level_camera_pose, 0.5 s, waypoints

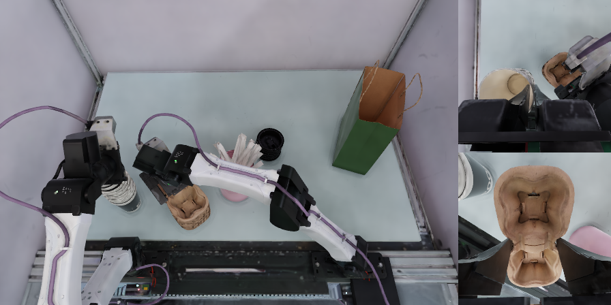R -179 834 373, -29 88 37, 77 -2 64, 78. L -304 710 375, -3 68 74, 100 -1 4, 7. Camera 957, -2 86 50, 100 3 0
R455709343471588537577498564078 L424678344497568574600499504007

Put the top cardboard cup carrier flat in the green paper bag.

R455707343470588538577499564078 L424678344497568574600499504003
